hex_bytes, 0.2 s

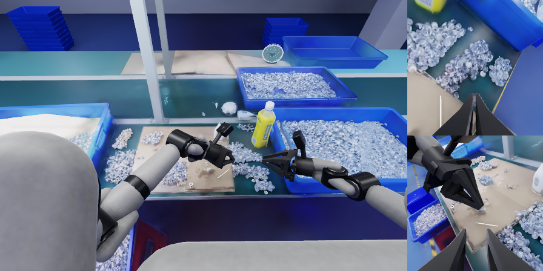R 208 524 407, -89 24 38, 44 29 85, 20. L 104 573 447, 74 64 21, 53 -37 -76, 2. Base. Camera 691, 0 71 70, 100 -1 0

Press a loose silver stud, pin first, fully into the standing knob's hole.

83481390D8FA80D892C308597CE7476BE9787F5FFF800800800
